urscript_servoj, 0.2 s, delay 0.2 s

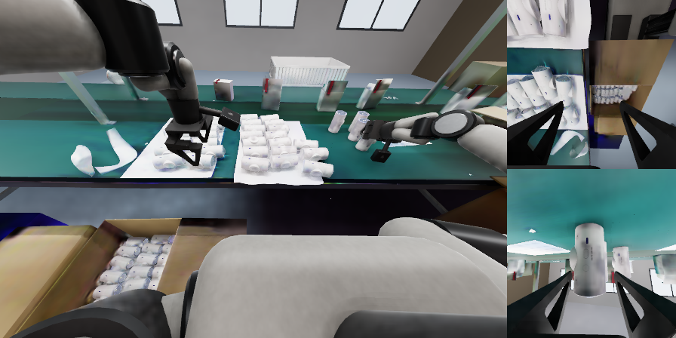R joints 32 99 55 -117 -62 -34 -29, 568 -423 81, 79 -16 -59, 21 98 2, 67. L joints -104 79 -82 -133 16 44 -79, 355 200 153, 3 1 -100, -100 1 -3, 89. Torso joints 400. Base. Camera 62 61 390, 69 -1 -72, 0 -100 2
servoj([0.5525, 1.7270, 0.9621, -2.0394, -1.0790, -0.5957, -0.5001]) # right
rq_move(64) # right
servoj([-1.8123, 1.3734, -1.4318, -2.3162, 0.2723, 0.7647, -1.3825]) # left
rq_move(2) # left
set_torso([0.400])
set_base([0.000, 0.000, 0.0000])

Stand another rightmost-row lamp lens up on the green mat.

servoj([0.5208, 1.6873, 0.9832, -2.0393, -0.9243, -0.6668, -0.6221]) # right
rq_move(62) # right
set_base([0.000, 0.000, 0.0004])
